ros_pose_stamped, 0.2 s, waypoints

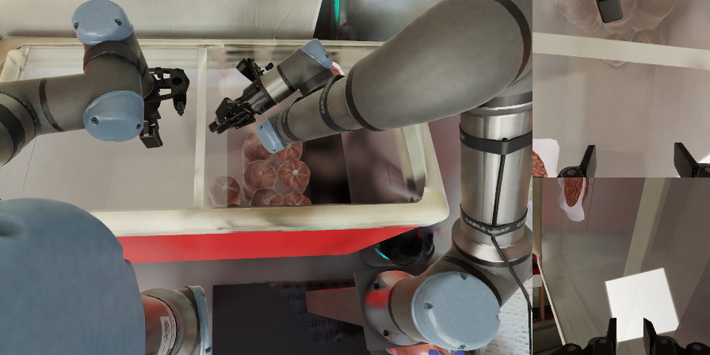R 469 78 4, -27 80 -54, 17 -51 -84, 26. L 436 214 62, -1 0 -100, -100 -8 1, 70. Camera 56 41 722, 35 -10 -93, -10 -99 7
right_pose: {position: {x: 0.4689, y: 0.0777, z: 0.0043}, orientation: {x: -0.867, y: -0.142, z: 0.076, w: 0.472}}
right_gripper: {position: 0.0258}
left_pose: {position: {x: 0.4359, y: 0.2143, z: 0.0616}, orientation: {x: 0.733, y: -0.680, z: -0.002, w: 0.002}}
left_gripper: {position: 0.0705}

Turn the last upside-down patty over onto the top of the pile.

right_pose: {position: {x: 0.4698, y: 0.0776, z: 0.0042}, orientation: {x: -0.866, y: -0.142, z: 0.077, w: 0.473}}
right_gripper: {position: 0.0262}
left_pose: {position: {x: 0.4550, y: 0.2228, z: 0.0632}, orientation: {x: 0.787, y: -0.616, z: 0.003, w: 0.009}}
left_gripper: {position: 0.0704}
